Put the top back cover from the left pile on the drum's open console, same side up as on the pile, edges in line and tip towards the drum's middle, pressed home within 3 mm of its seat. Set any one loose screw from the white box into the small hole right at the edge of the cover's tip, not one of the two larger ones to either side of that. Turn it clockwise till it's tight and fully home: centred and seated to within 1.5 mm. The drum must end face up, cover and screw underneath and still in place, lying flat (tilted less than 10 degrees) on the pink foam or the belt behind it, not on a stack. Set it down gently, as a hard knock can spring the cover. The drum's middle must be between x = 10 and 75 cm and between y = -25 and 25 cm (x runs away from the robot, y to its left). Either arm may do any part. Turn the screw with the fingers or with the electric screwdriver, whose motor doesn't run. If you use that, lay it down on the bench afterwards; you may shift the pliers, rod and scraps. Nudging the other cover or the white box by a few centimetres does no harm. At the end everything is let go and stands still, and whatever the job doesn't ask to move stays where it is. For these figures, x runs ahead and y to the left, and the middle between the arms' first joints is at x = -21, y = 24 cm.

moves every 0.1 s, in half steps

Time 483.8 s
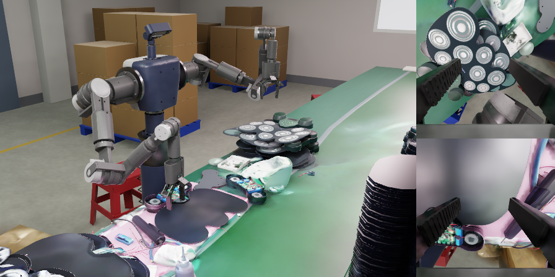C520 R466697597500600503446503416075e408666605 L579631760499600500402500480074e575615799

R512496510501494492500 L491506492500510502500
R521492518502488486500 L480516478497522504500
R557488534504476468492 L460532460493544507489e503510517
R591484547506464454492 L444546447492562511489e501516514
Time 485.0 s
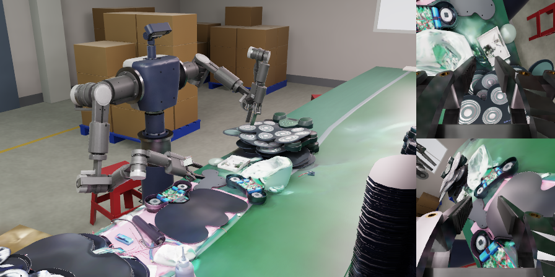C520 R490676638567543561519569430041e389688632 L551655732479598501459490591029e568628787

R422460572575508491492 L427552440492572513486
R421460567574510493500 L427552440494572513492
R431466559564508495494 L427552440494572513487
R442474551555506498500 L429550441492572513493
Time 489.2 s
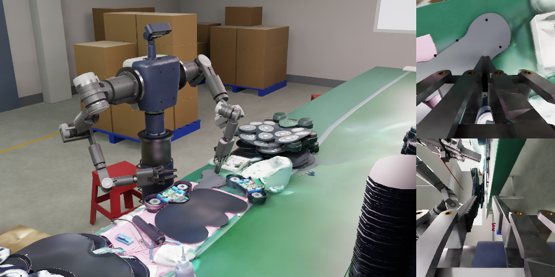C520 R459714713594500533500600499026e342658730 L509708702477594525572499569000e537647759

Re478500488
R497500504
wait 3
L498506500
L500510500
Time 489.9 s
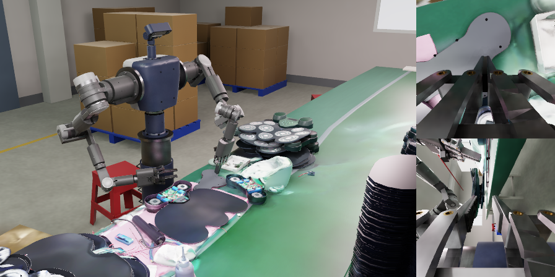C520 R459714713594500533500600499026e340658729 L509709702477594525572499569000e537647759

L500514500
L500518500
L498518502
L498512502
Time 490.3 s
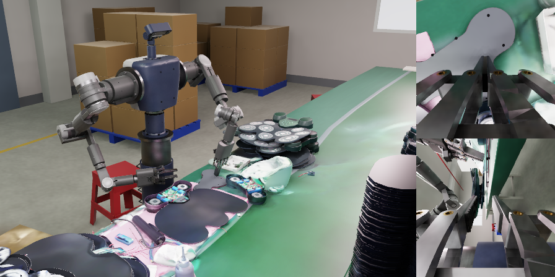C520 R459714713594500533500600499026e340658729 L509711701477594524572500569000e536649759

L495508503502498500500e486516501
L493506505500494500500e485520503
L485506503
L493506503
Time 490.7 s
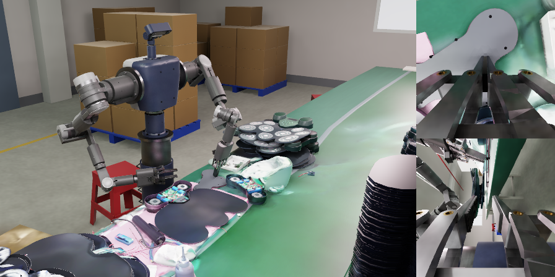C520 R459714713594500533500600499026e340658729 L508713702476594524571500570000e534651760

L495502505502496500500
L493500505
L491502505500496500500
L493502505
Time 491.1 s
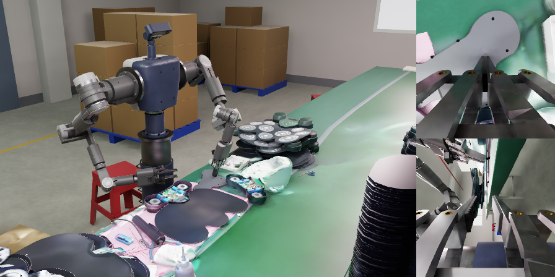C520 R459714713594500533500600499026e340658729 L506713702476594523569500573000e534653761

L493502505500496500500
L493500505
L495500505500498500500
L497502504
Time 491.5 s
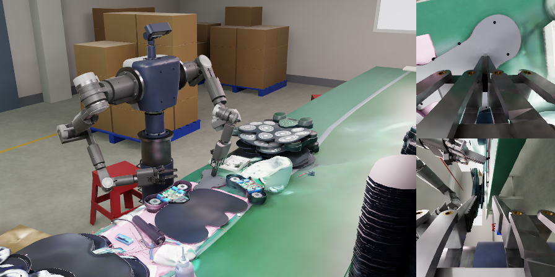C520 R459714713594500533500600499026e340658729 L505713703475594522567500574000e534654762

L498502502
L496500501500496500500
L495500503
L495502503
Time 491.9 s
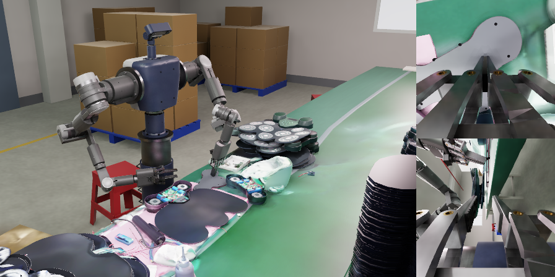C520 R459714713594500533500600499026e340658729 L505713703475594522566500575000e534655762

L495502503500498500500
L495500503
L495500505500498500500
L495500503
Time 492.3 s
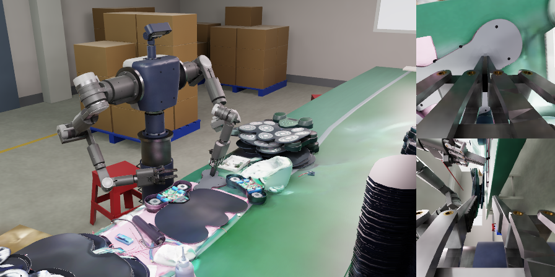C520 R459714713594500533500600499026e340658729 L504713704475594521565500576000e533655763

L497502504502498500500
L497502504
L496500501500498500500
hold
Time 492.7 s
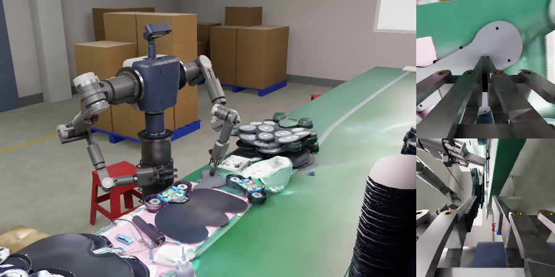C520 R459714713594500533500600499026e340658729 L503713704475594521564500577000e533656763

hold
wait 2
L500494502
L500488500
L504484501505476495514
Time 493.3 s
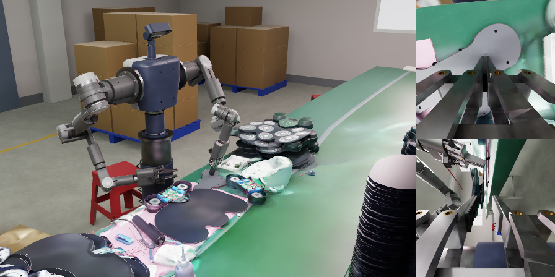C520 R459714713594500533500600499026e340658729 L503712705475594522561498579000e533656763

L506482503508454491507
L505488505510434488511
L507498507515420484505
L506502509515416484511e496524522
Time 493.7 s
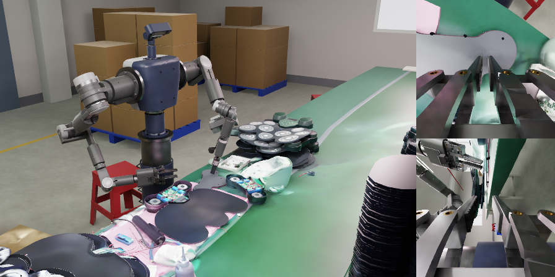C520 R459714713594500533500600499026e340658729 L505710706475595517511485598011e531660766

L505502509515416484509e500520522
L510502510515416482514
L508502510515416482510
L505502509515416484514
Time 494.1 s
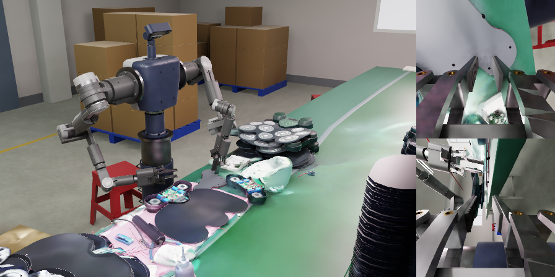C520 R459714713594500533500600499026e340658729 L508710709479597513447477581026e529665769

L503502507515416484509e490514510
L503506507513422484512e498510510
L511508508513428484508
L503512505508458491506
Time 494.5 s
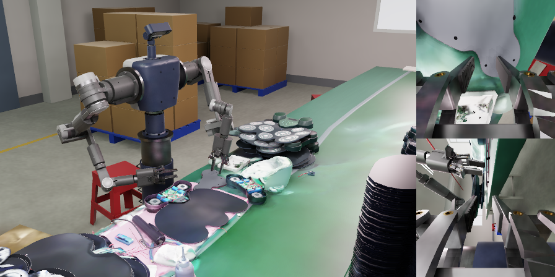C520 R459714713594500533500600499026e340658729 L509712711484598512410480538037e526668770

L496516501502488498500
L498512502e525494510
L500508500e530490511
L508504501
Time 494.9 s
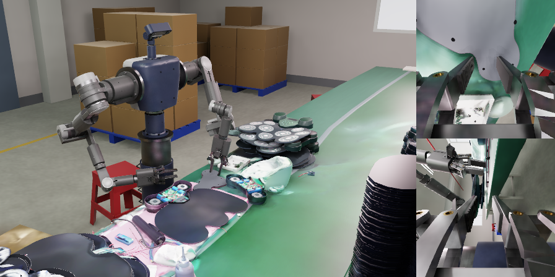C520 R459714713594500533500600499026e340658729 L508713710483598511409480536039e528668771

hold
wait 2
L502502502
L504502503
L497502508
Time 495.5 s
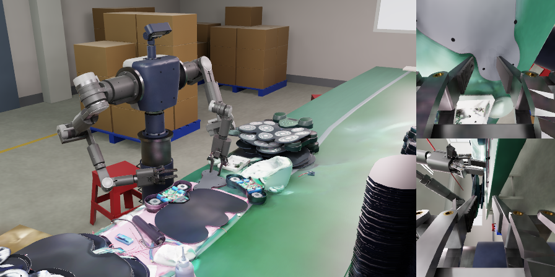C520 R459714713594500533500600499026e340658729 L508713710483598510409480536039e528668772

L490504512
L479504515e502506511
L475504516e500508510
L500500500500500500500
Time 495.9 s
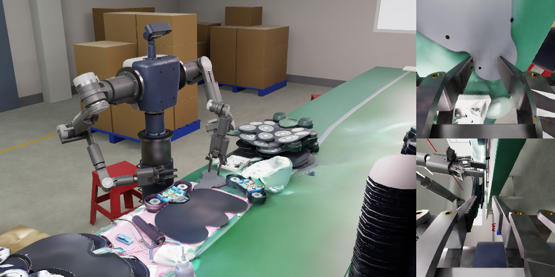C520 R459714713594500533500600499026e340658729 L506713712484598510408482535041e528669773

L500500500
L500506498
L507502497
L505500497
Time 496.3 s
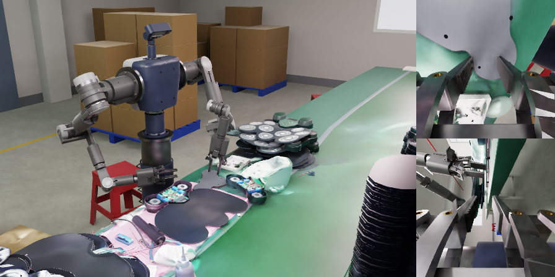C520 R459714713594500533500600499026e340658729 L506713712484598511409481536039e528668772

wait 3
L504498499
L507498497500498502500
L513498496
L521500498502500502500
